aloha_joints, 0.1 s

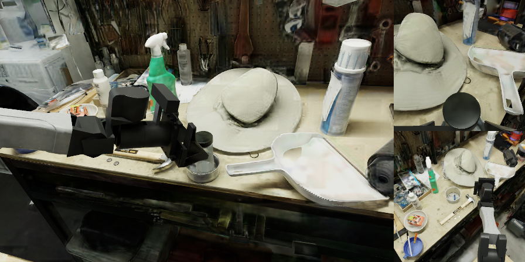R joints -49 124 95 8 0 0, 411 -470 79, 62 -71 -34, -75 -66 0, 73. Camera -35 -620 468, 77 25 -58, 26 -96 -8
[-0.852, 2.158, 1.662, 0.148, -0.002, -0.001, 0.99]

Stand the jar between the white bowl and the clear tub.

[-0.854, 2.192, 1.698, 0.140, 0.003, 0.009, 0.99]
